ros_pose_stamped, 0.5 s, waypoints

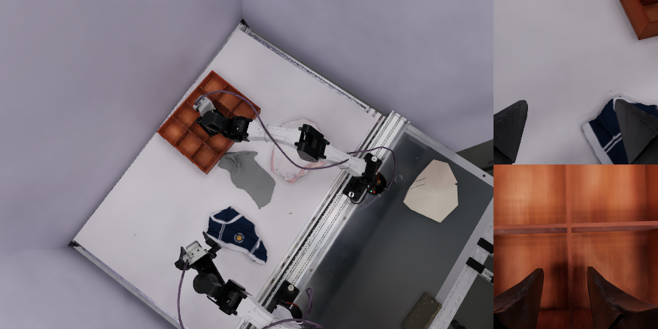R 633 -128 42, 75 -8 -65, -9 -100 1, 41. L 386 270 188, 89 -33 -33, -34 -94 4, 84. Camera 263 128 1394, 10 -15 -98, -82 -57 0
right_pose: {position: {x: 0.6331, y: -0.1278, z: 0.0423}, orientation: {x: 0.908, y: -0.039, z: 0.416, w: 0.023}}
right_gripper: {position: 0.0411}
left_pose: {position: {x: 0.3862, y: 0.2703, z: 0.1881}, orientation: {x: 0.804, y: -0.130, z: 0.569, w: 0.114}}
left_gripper: {position: 0.0836}

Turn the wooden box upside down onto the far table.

right_pose: {position: {x: 0.6361, y: -0.1310, z: 0.0326}, orientation: {x: 0.909, y: -0.038, z: 0.414, w: 0.025}}
right_gripper: {position: 0.0401}
left_pose: {position: {x: 0.3862, y: 0.2700, z: 0.1882}, orientation: {x: 0.803, y: -0.131, z: 0.570, w: 0.115}}
